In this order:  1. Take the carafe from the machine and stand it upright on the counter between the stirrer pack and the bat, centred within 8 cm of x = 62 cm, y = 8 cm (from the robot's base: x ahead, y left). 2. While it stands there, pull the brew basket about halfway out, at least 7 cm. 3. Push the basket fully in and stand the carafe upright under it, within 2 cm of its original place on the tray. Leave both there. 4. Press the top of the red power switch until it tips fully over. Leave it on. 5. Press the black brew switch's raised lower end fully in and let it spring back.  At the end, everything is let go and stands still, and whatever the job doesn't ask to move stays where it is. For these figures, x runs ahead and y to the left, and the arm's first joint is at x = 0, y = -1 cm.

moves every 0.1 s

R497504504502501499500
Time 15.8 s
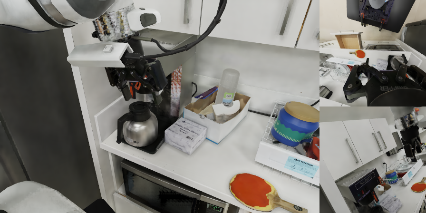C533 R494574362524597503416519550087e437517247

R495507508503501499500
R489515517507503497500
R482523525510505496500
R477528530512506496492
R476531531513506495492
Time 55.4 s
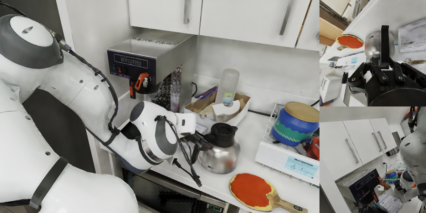C533 R551645406572563530461501592054e432542345

R511505512
R508501509
R505498507
R502497506
R501497505
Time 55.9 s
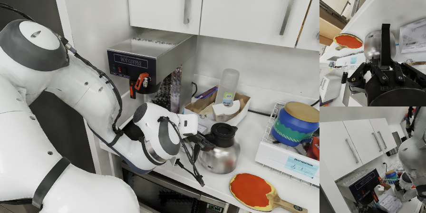C533 R553646408572562530461502592054e434545347

R502497505
R502498504502499500460
R502499502501499500460
R501499501501500500460
R500500501500500500460
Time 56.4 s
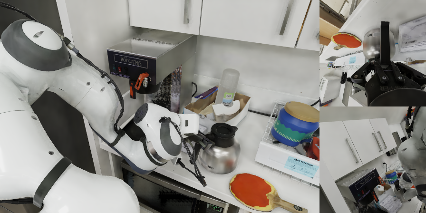C533 R553646409572561532459500591029e435545348

R499500501500500500467
R500500500500500500474
R500500500500500500474
R500500500500500500474
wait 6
R500492500
R501483501
R502475501501500499490
R503466501
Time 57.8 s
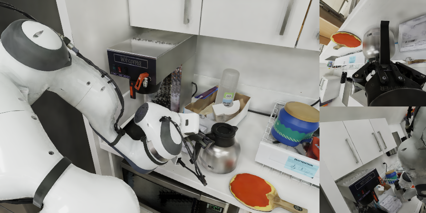C533 R554645409573561532459500591026e435545348

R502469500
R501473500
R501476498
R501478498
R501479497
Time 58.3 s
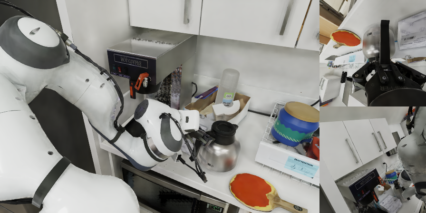C533 R554642410573561532460500591026e434543346

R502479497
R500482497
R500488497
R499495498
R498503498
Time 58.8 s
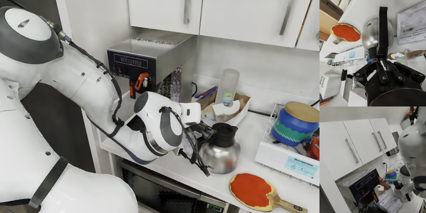C533 R554634410573559534459499591016e434539344

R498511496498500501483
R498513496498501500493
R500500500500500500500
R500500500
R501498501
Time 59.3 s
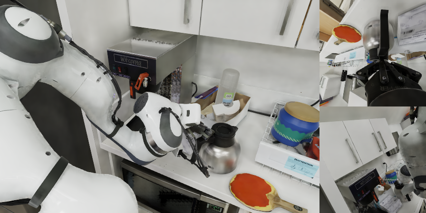C533 R554635409573560533459500591000e434538343

R501498501
R501498501500500500540
R501498501500500500540
R501498501500500500540
R501498501500500500540
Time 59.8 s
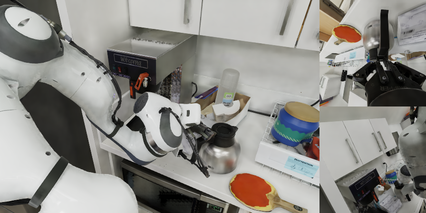C533 R554635409573560533459500591024e434538343

R501498501500500500534
R501498501500500500525
R500499501500500500516
R500499501500500500508
hold
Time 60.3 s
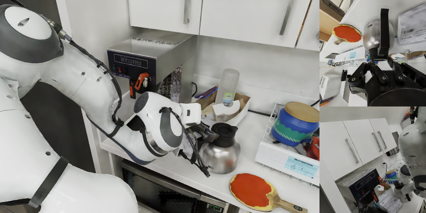C533 R554635409573560533459499591054e434538343

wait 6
R494509498
R489519496499500501500
R488527496
R490531495
R500528497
R511524499
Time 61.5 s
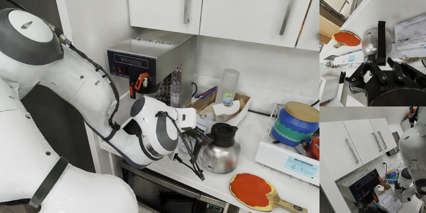C533 R550641409571562533457501591054e433539344

R514517500502503499500
R513512503503502499500
R508508504503501499500
R504507504503501499500
R503507503
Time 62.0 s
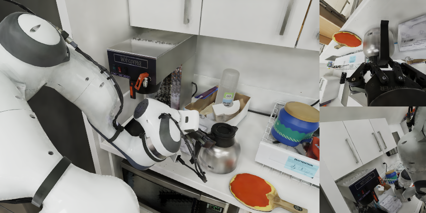C533 R552643409571563531459501591054e435541346

R503507502
R503507502502500499460
R504505501502500499460
R503502501501500499460
R502500501501500499460
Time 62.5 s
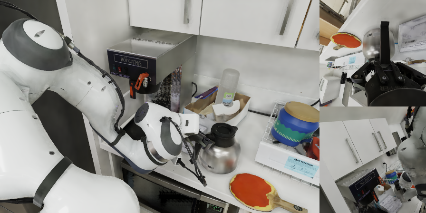C533 R553646409572561532459500591029e435544348

R500498501500500500468
R499498500500500500474
R499498500500500500474
R499498500500500500474
R499498500
R499498500
R499498500
R499498500
R499498500
R499498500
R499490501
R500481501
R501473501500500499490
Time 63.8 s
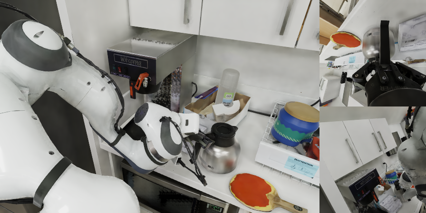C533 R554644410573561532459500591026e434545348

R502466501
R501472499
R502477498
R503483496
R504487495
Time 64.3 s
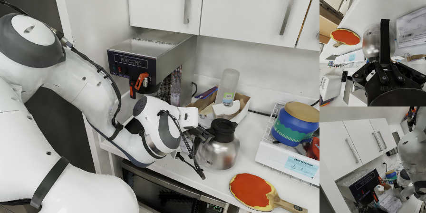C533 R553640411573560532460499592026e433542345

R504487495
R504487496
R503488497
R501492499
R499497500
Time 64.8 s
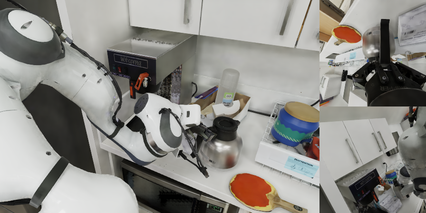C533 R554636410573560532460500591026e434539344

hold
hold
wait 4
R501489499501500499490
R500477498
R496459496501500498490
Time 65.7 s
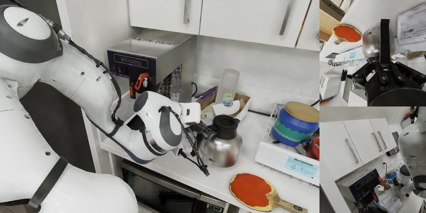C533 R554635410573560533459500591026e434538343

R490447495
R475454494501498500490
R461468494501496501490
R454482493500494502490
R451491492499494501490
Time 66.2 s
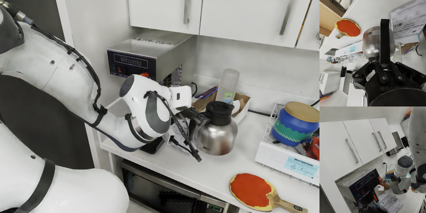C533 R546619409573558535457500590026e426530329

R452494493499494500490
R453494494500494500490
R467494496501496499490
R467493497502496499490
R466492497502496499490
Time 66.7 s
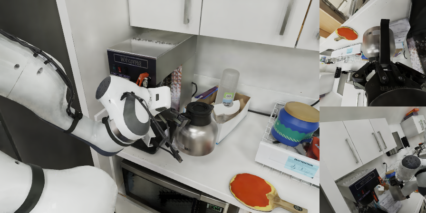C533 R527619408569560541449501586026e417527315

R461490498502495499490
R469490499502497499490
R467492500502496498490
R466493501502496498490
R462494502502496498490
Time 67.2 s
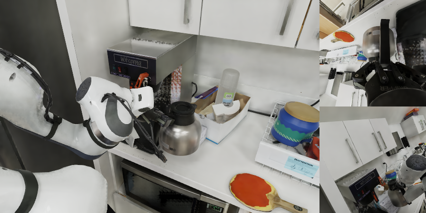C533 R511619408564561546442500581026e412527304

R471493502503497497490
R470494505503497497490
R469496508504496496490
R466498510504496496490
R473498509504498496490
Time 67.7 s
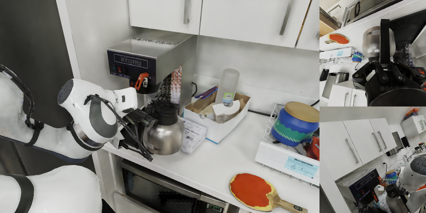C533 R497621410559563550435500576026e410527297

R472501512504497496490
R470504516504496496490
R466507520505495496490
R473503519505496496490
R472505522506496496490
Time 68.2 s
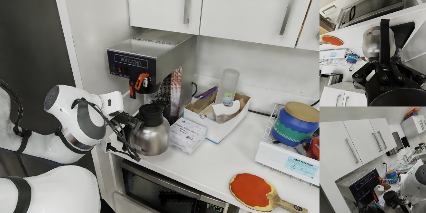C533 R484625413555563554429501571026e407530294

R471506524506495496490
R467510527506494496490
R477507523506496496490
R480510527506497497490
R482513531505497497490
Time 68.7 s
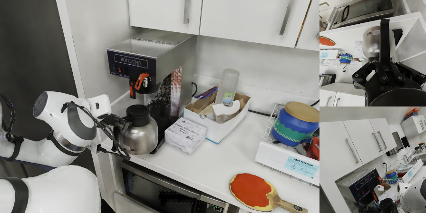C533 R473630417552562559424501566026e404534294

R483514533505497497490
R488516541505499498490
R494516546505501498490
R499514543505502498490
R507511541505504498490
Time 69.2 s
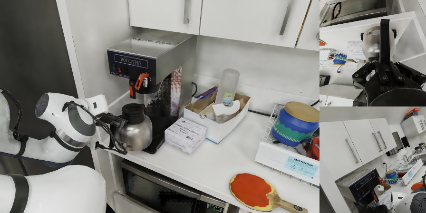C533 R466635429550561561422501563026e402540303

R511509536504505498490
R513508532504505498490
R511508528503505499490
R509508522503504499490
R507510518503504499490
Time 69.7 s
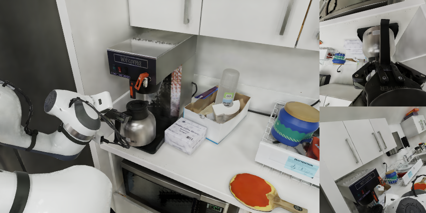C533 R470636437553560560424501565026e401544311

R506511516503503499490
R505512514503503500490
R505513512503503500490
R505514510503503500490
R505514509503503500490
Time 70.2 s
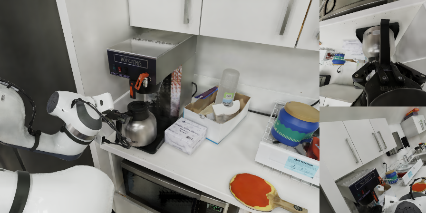C533 R470639439554560560425502566026e401546313

R504511508503502500490
R504508508503502500490
R504506508503502500490
R504506508503502500490
R504506507503502500490
